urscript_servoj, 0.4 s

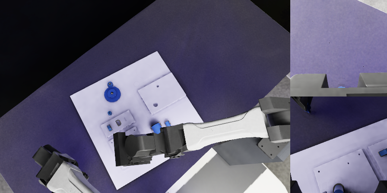R joints 54 126 92 -18 0 0, 307 180 32, 36 50 -78, 81 -59 0, 40. L joints 15 121 92 -67 -27 -104, 358 382 32, -22 40 -89, 89 45 -2, 10. Camera 236 198 880, 22 -20 -95, -68 -73 0
servoj([0.9504, 2.1918, 1.6122, -0.3224, 0.0034, 0.0057]) # right
rq_move(119) # right
servoj([0.2538, 2.1152, 1.5978, -1.1775, -0.4630, -1.8126]) # left
rq_move(222) # left

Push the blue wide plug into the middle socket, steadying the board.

servoj([0.8967, 2.1368, 1.8502, -0.6111, 0.0195, 0.0491]) # right
rq_move(116) # right
servoj([0.1984, 1.9812, 1.6555, -1.2317, -0.4107, -1.5558]) # left
rq_move(255) # left
